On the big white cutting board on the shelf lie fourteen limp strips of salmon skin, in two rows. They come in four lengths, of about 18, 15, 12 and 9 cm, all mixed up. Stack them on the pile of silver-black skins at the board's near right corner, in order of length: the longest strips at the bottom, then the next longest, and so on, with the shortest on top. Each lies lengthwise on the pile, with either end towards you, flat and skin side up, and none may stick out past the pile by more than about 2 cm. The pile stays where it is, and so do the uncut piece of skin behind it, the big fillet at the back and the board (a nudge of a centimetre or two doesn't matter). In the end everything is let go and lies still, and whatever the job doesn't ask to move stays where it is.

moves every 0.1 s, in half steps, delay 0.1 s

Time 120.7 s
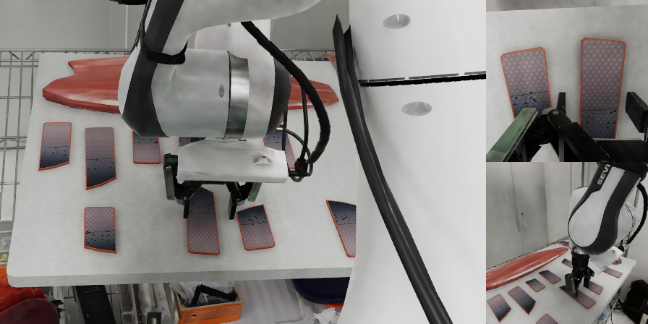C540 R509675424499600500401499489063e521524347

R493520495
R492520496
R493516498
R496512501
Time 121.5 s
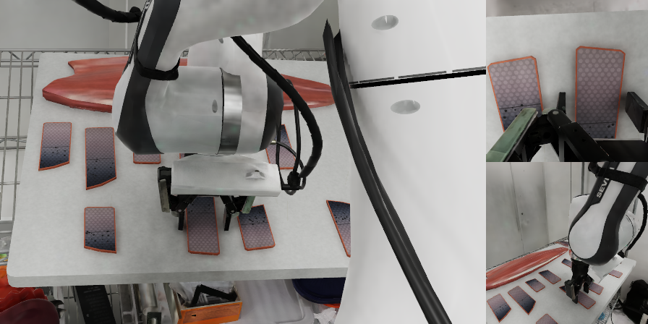C540 R507679422499600500401499490063e520526349

R499500506
R499500506
R502502506
R503502503
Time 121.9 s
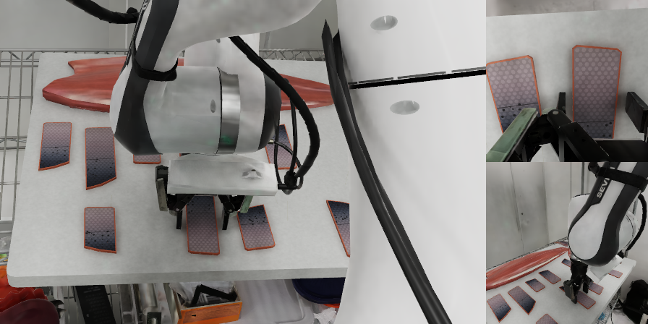C540 R507678423500600500400500490063e520526349

R504502502
R506502501
hold
hold
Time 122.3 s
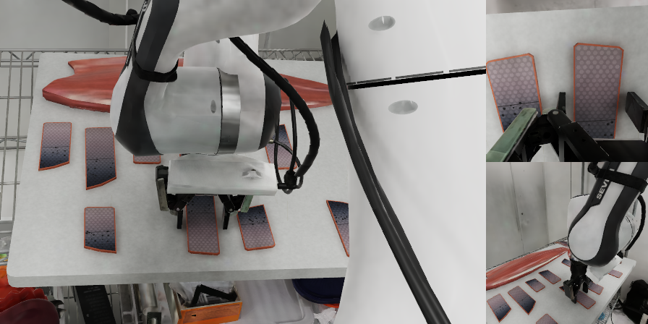C540 R507679423500600500400500490063e520526349

hold
hold
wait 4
R499498498498498501460
R497498500498498501460
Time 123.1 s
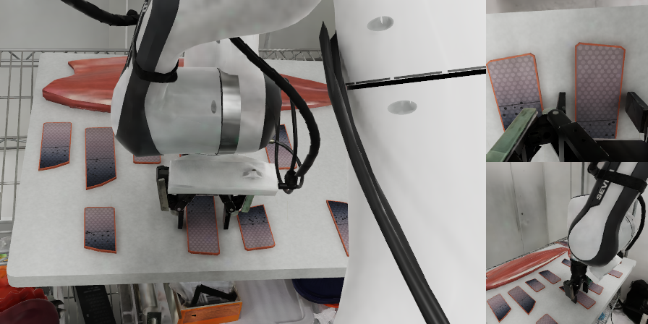C540 R507679423501600500400501490061e520526349

R497498500498498501460
R497498500498498501460
R500500497498498501460
R500500497498498501460
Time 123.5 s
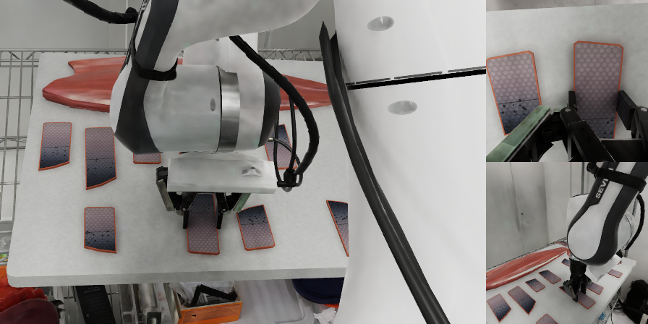C540 R507678424500600500401500490044e520526349

R500484497498498501460
R500468497
R502438499
R502410499
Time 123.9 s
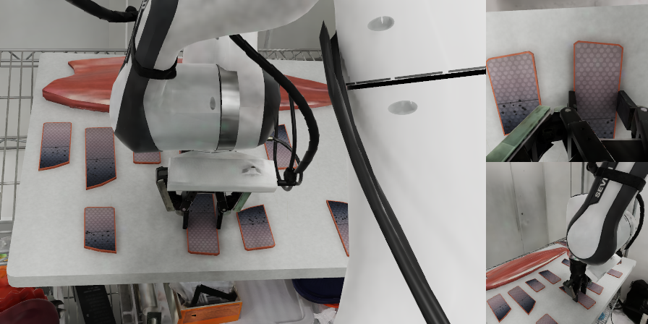C540 R507678423500600499401500490044e520525348

R526392507
R547386510
R573410513
R589440515
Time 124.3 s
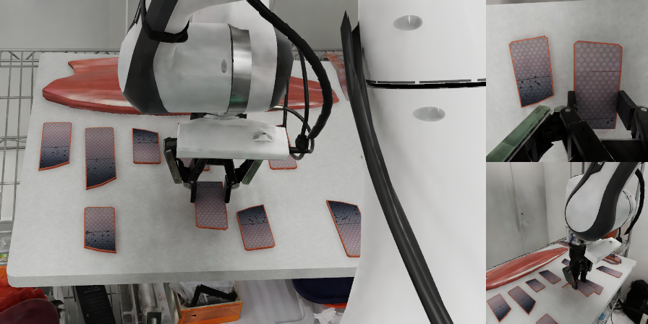C540 R510666427500600499401500489044e523520345

R583466510
R584482511
R581486517
R569486518
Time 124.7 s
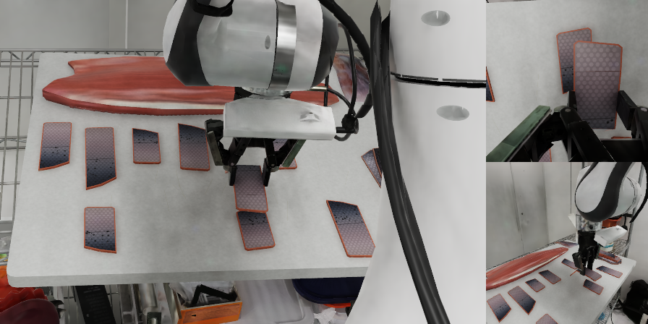C540 R525661430500600499401500490044e529517343

R571484527
R575484532
R569488531
R575490535
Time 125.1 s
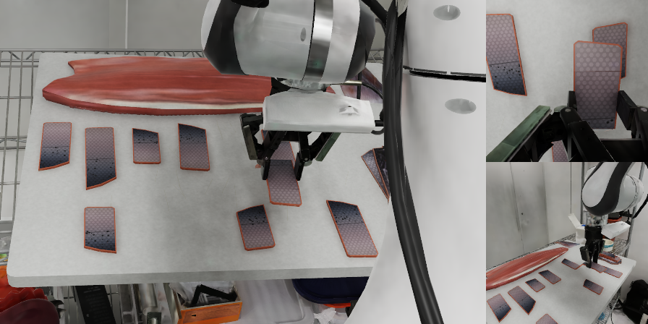C540 R535659433500600499401500490044e533517344

R577494538
R569496534
R572496537
R576496539
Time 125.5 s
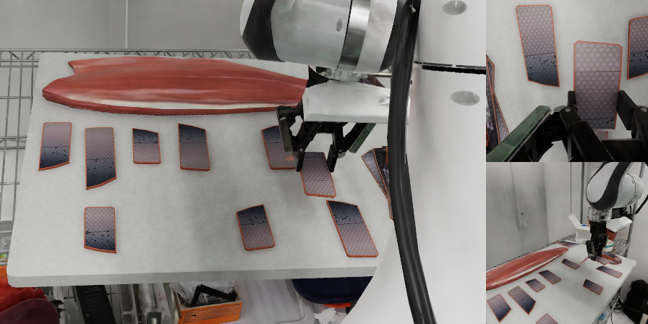C540 R547657437501600499401500489044e537518346

R567496538
R573496539
R575498542
R568498540
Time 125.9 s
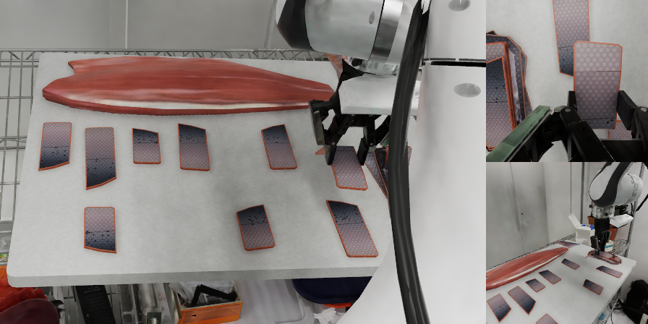C540 R561656442501600499401501489044e542521348

R573500541
R574500543
R567500541
R569502544
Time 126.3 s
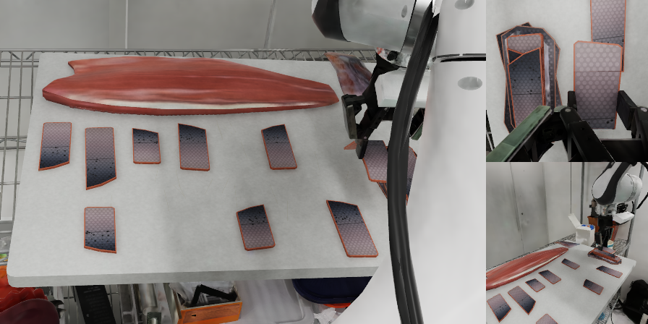C540 R573655446501600498401501489044e546524351

R574504546
R567506544
R568520545
R566534547504502505490
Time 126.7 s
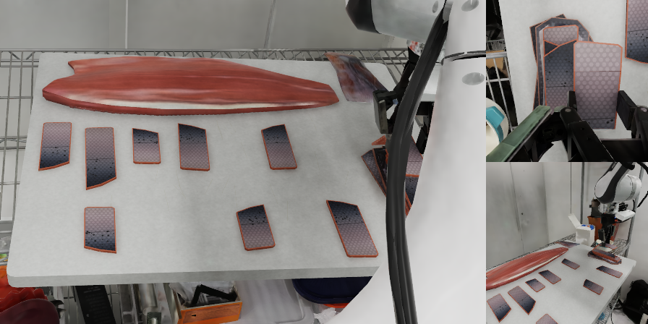C540 R585655450502600498401502489044e551529354

R551536541504502505490
R529546523504502505490
R508550506
R494542499504500505490
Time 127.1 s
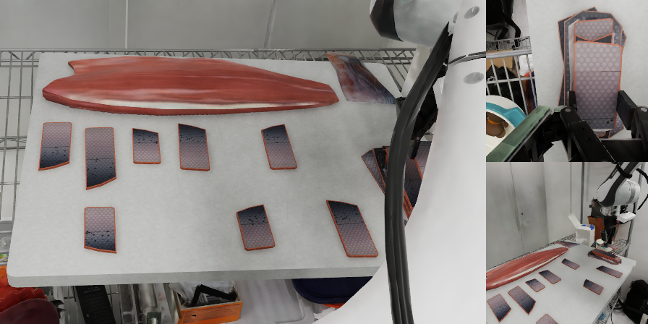C540 R592659451502600498401502490044e554534356

R491538505507500505490
R491534508507500505490
R491532508507502505490
R491528508508502504490
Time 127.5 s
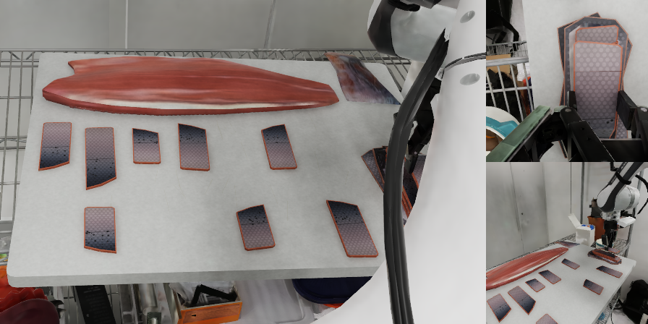C540 R592665450502600496401501489044e555536358

R492526509508502504490
R492524509508502504490
R491524508508502504490
R491524508508502504490
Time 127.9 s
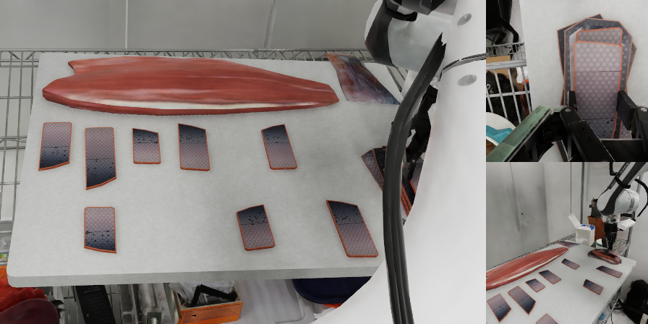C540 R593668449502600496401502489044e555538359

R489518509508502506490
R489514509508502506490
R490508510508502506490
R492504512508502504490
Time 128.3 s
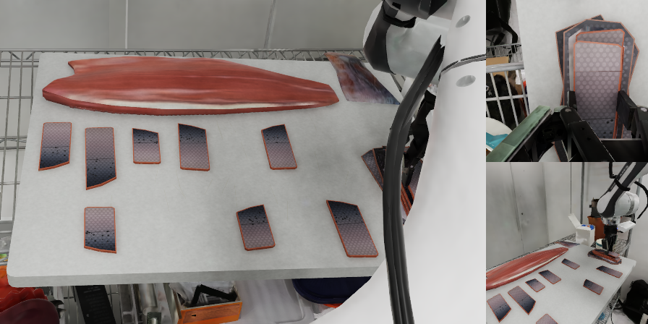C540 R592670449502600496401501489044e555539359

R492504512508502504490
R492504512508500504490
R491504508505500503490
R494504502
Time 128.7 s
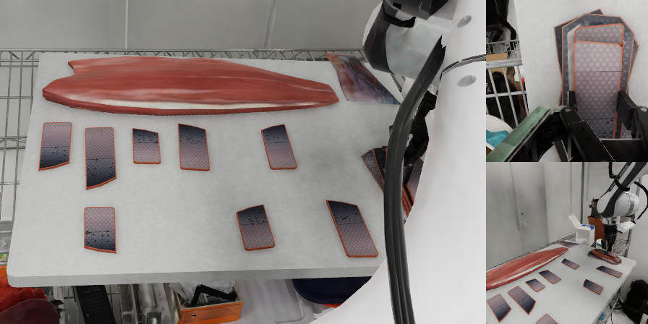C540 R592670450501600498401501490044e555539359

hold
hold
hold
hold
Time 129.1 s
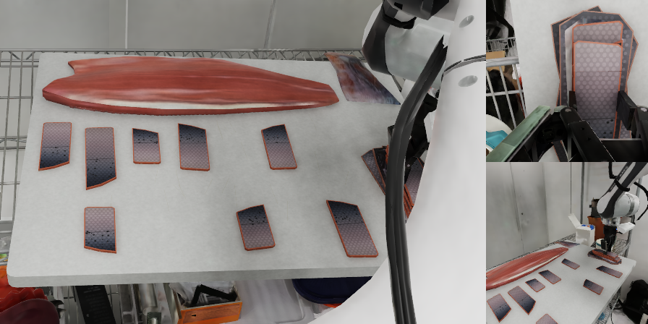C540 R591671451500600499401500490044e556539359

hold
hold
R499498498500500500520
R499498498500500500520
R499488498500500500520
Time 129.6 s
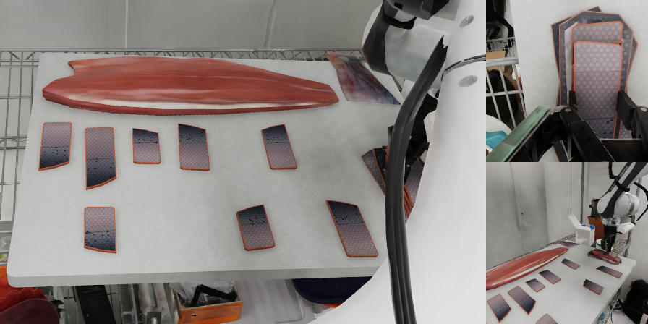C540 R591671451500600499401500490047e556539359

R499478498500500500514
R484462500500500500505
R467448498
R439454495
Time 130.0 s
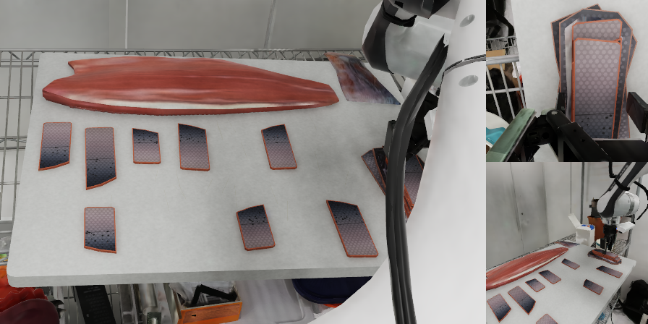C540 R591669451500600500401500490064e555538359

R414464490
R409478486
R404488483496502498500
R406492483
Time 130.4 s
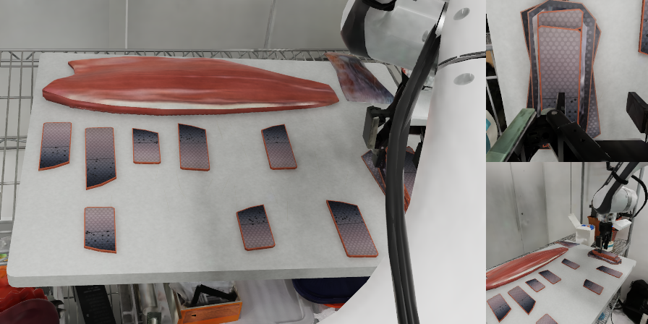C540 R578665452499600500401499488064e550534358

R419494486
R419494489499502498500
R417494490
R426492491
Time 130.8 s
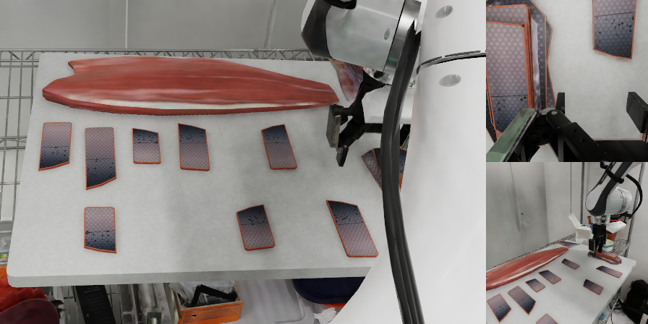C540 R566666452498600500401498487064e545533357

R420492490499502496500
R416492491
R423492491
R420494493
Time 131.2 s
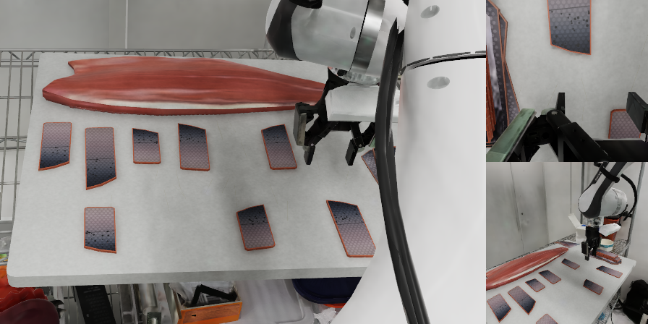C540 R551667452498600500401498486064e540532357

R420494493499500496500
R427494493
R425494494
R422496494501502494500
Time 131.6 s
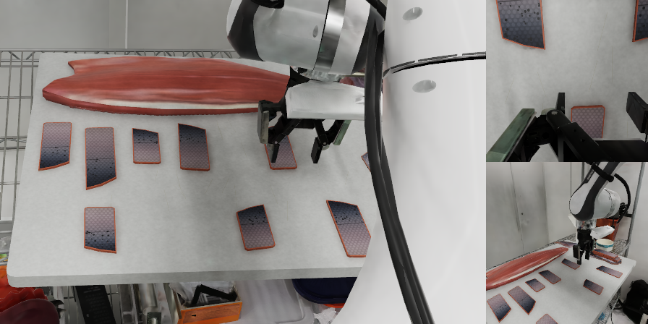C540 R538667451497600500401497485064e534532356

R429496496499502493500
R424498495499502493500
R422500496499500493500
R429500498499500493500
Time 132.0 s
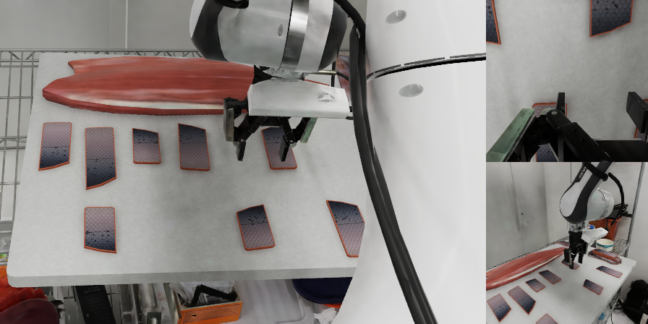C540 R526667451497600500401497485064e530532356

R426502501499500493500
R424504505499502493500
R429504508499502493500
R426506511501500492500
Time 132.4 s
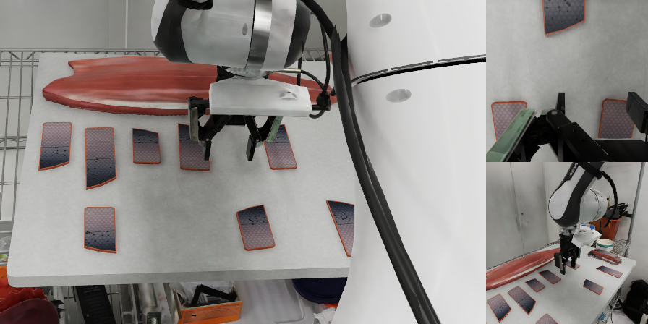C540 R513667449497600499401497484064e525532355

R422510512501500492500
R428512513499500493500
R423512514499502493500
R420512516499502493500
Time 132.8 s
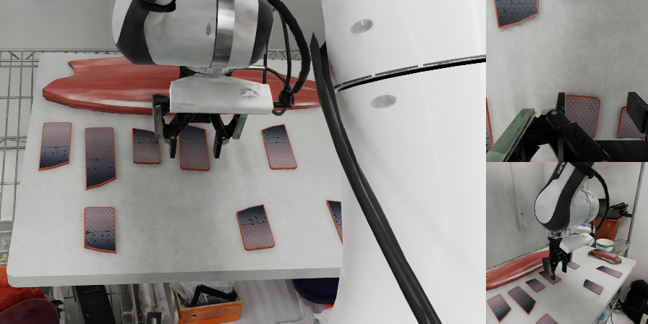C540 R500668449497600500402497482064e520533354

R427512515498502491500
R423512514498500491500
R420512513498500491500
R426512514498500491500
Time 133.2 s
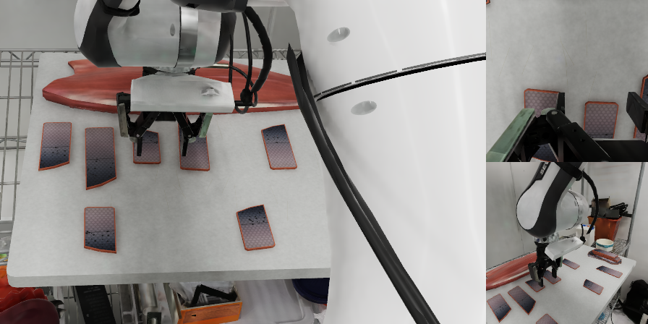C540 R486668449496600501402496482064e515537354

R423514514498500491500
R426516514498500491500
R432516514498502491500
R452514514498502491500
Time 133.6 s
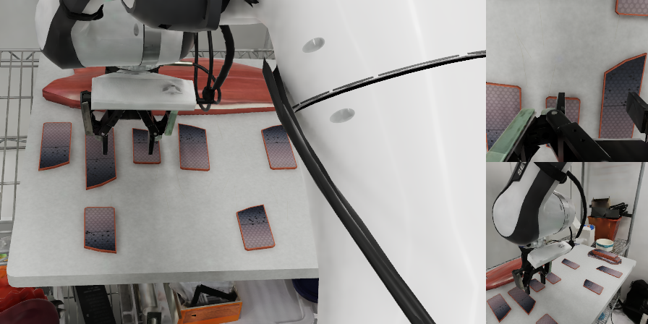C540 R475669449496600501402496481064e510540354

R469524515498502491500
R483532514498502491500
R489536514498502491500
R492536512498502491500
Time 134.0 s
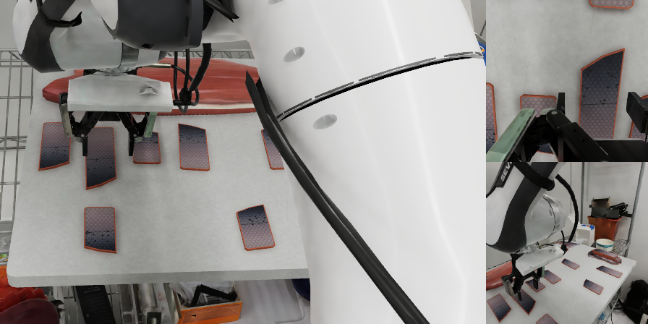C540 R468672450496600500402496480064e508544355

R492532512498502491500
R490528510498502491500
R490524510498502491500
R492522509498502491500
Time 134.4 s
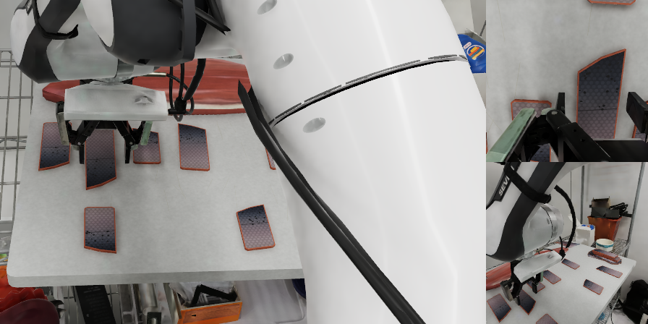C540 R467676450496600500402496480064e507547356

R492522509500502490500
R496518508500502490500
R498512507500502490500
R502508509498502491500
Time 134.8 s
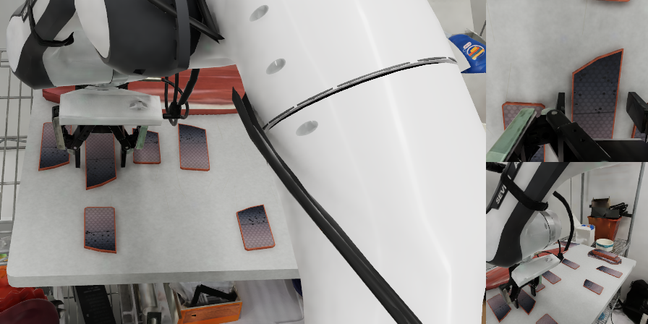C540 R465678450496600500402496480064e506549357

R502506509499502493500
R505504509499502493500
R505506506498502491500
R505506506499502493500
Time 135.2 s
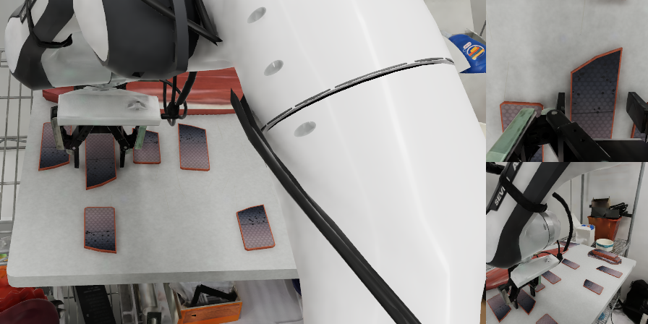C540 R465678450497600500402497480064e506550357

R502504506501502494500
R501504504
hold
hold
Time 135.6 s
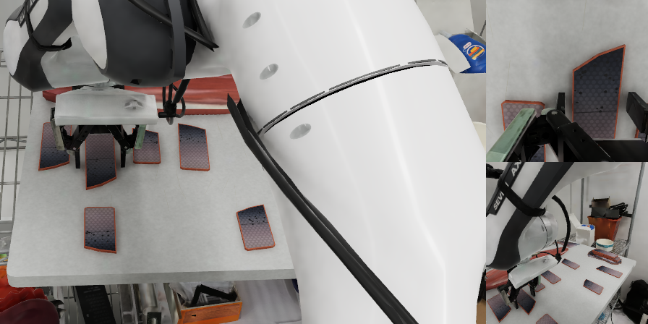C540 R465679451499600500402499481064e505552357

hold
hold
hold
hold
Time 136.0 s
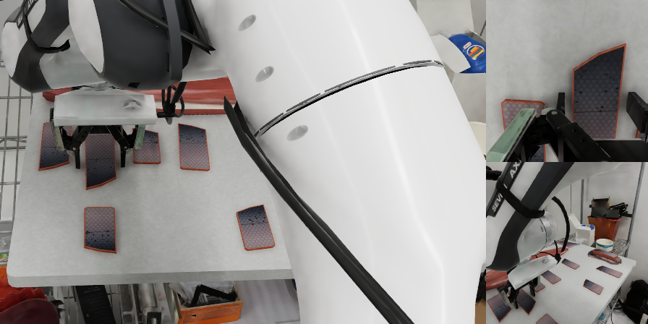C540 R465679451500600500402500481064e505552357

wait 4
R499496498498500501460
R499496498498500501460
R499496498498500501460
R499496498500500500460
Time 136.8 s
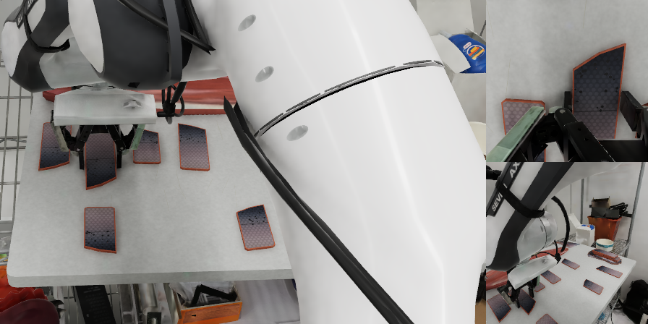C540 R465679451500600500402500481050e505552357

R500498497500500500460
R499498498500500500460
R499482498500500500460
R499466498
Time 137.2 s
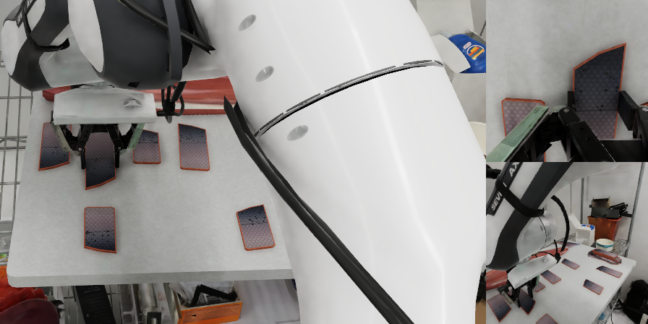C540 R465679451500600500402500481047e505552357

R500438497
R500412497
R522396495
R545390492
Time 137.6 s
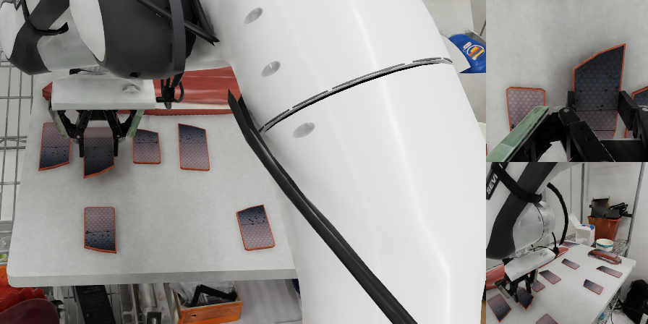C540 R465671453500600500402500481047e506548356

R574416489
R595446487497500500490
R591474485
R595490487
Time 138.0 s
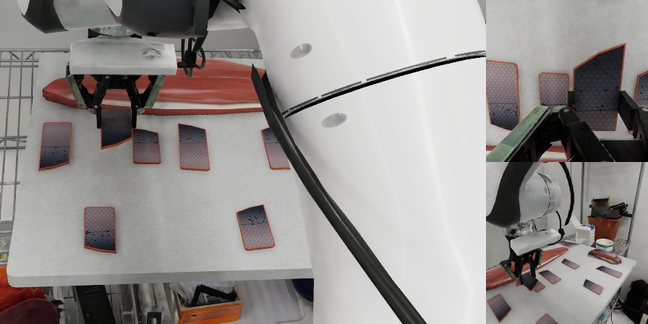C540 R473659454500600500401500483047e509539354

R594494488
R579492490501498502490
R580490494
R583486497
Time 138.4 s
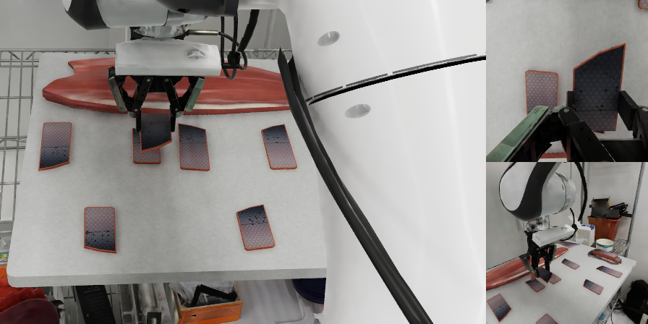C540 R489659453501600498401501485047e515535354

R574486496505498503490
R581486498505498503490
R584486499504498505490
R576488498504498505490
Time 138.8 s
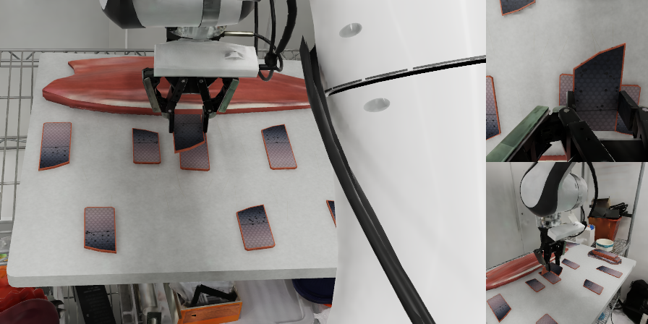C540 R500658454502600498401501485047e519533354

R580488500504498505490
R581488501505498503490
R572488500505498503490
R575488501505498503490
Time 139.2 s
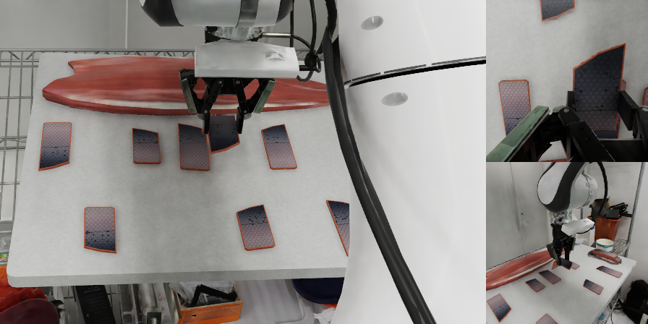C540 R513657454502600497401502486047e524531354

R578488501505498506490
R571488502505498506490
R577488502505498506490
R579488502507498505490
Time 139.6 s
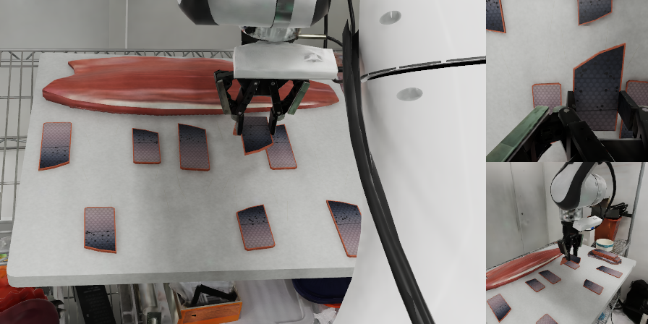C540 R526656454502600497401502487047e529529354

R569488503507498505490
R572488503507500505490
R576488505505500506490
R569488506505498506490
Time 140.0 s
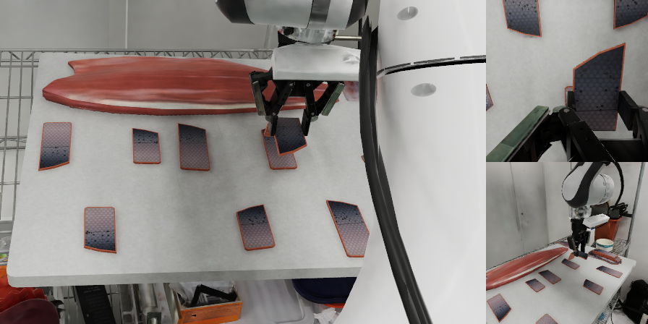C540 R538656455502600497401502488047e534529354

R575488506505498506490
R578488506504498505490
R569488508504498505490
R573488510504500505490
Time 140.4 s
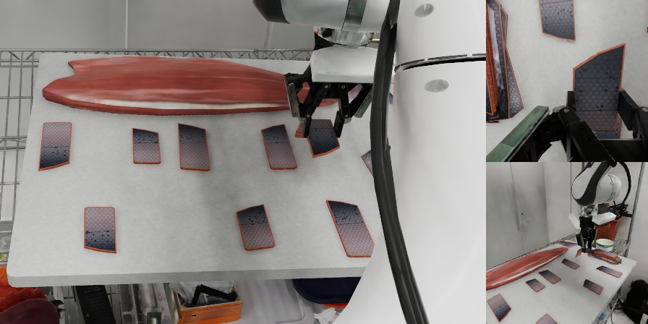C540 R551655455502600498401502488047e538528354

R575486513504500505490
R568488514504498505490
R574488515504498505490
R579492515504498505490
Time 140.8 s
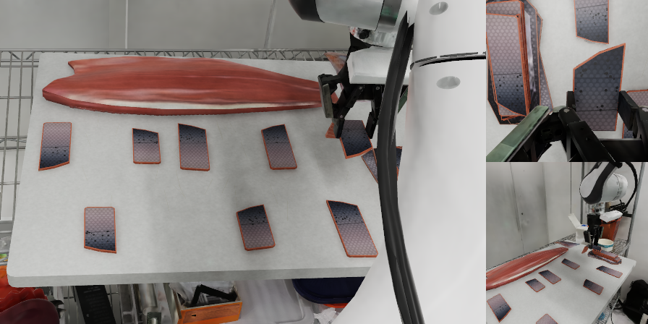C540 R564654455502600498401502489047e543528354

R569494516502498506490
R576498518502500506490
R582502521
R573506523
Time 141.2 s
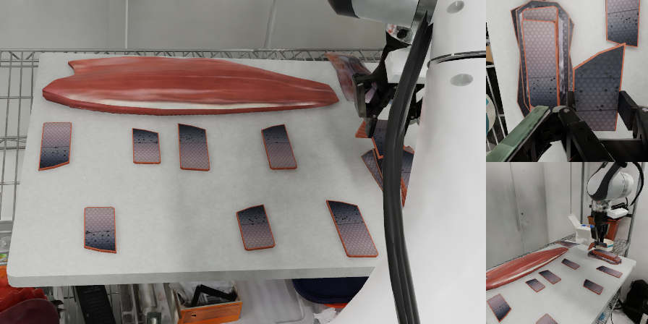C540 R576652454502600498400501490047e548529354

R576522523
R576538526
R559538524
R537544511
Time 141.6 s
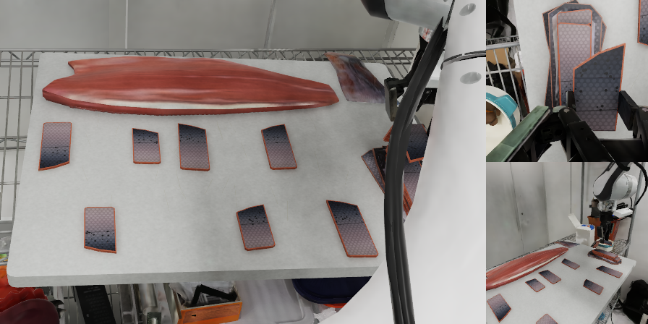C540 R588653454501600498400501491047e552532356

R517544496
R502548490505498503490
R500548490507498502490
R498544491507498502490
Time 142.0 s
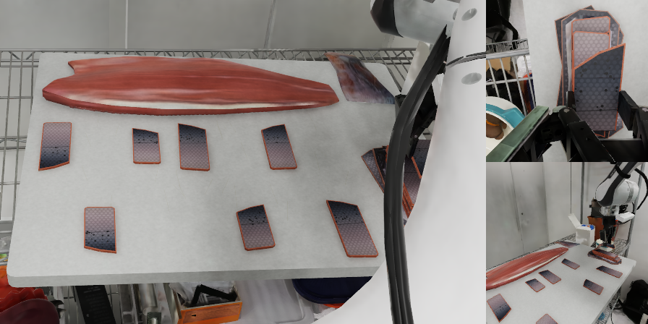C540 R592660452501600497400501491047e554535357

R499540496507496502490
R498536501507496502490
R498532507508498504490
R498530510508498504490
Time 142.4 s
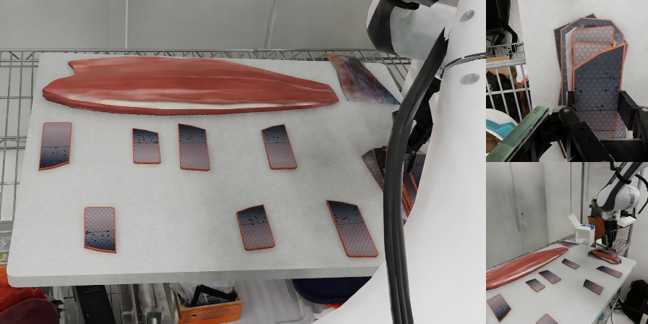C540 R592664450501600496400501491047e555536358

R498528510508498504490
R498528510507498502490
R498528510508498504490
R499522511508498504490
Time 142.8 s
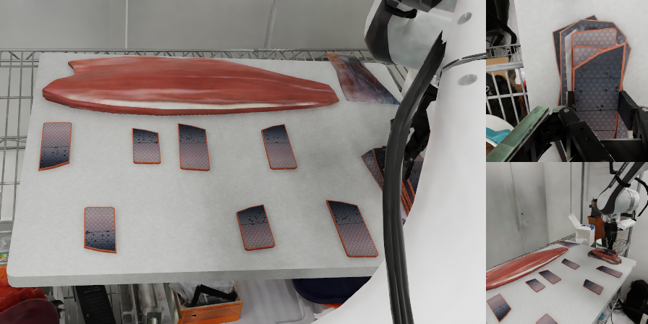C540 R592667449501600496400501491047e555537358

R499516511508498504490
R497512513508498504490
R499508514508496504490
R499508514508496504490
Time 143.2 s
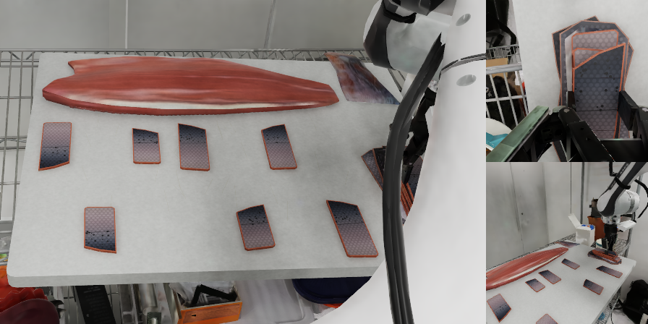C540 R592669449501600496400501491047e555538359

R497508513508498504490
R498508510507498502490
R499506506
R500504503
